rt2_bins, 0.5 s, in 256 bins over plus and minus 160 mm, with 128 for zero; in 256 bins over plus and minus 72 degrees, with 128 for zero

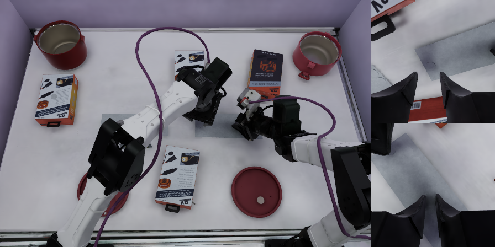R 377 -156 22, 55 66 -52, 77 -64 1, 16. L 385 -39 41, 27 -13 -95, -38 -93 2, 40. Camera -2 28 854, 42 -3 -91, -3 -100 2

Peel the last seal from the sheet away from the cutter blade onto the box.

0 128 128 128 128 128 128 209 128 128 128 128 128 128 134
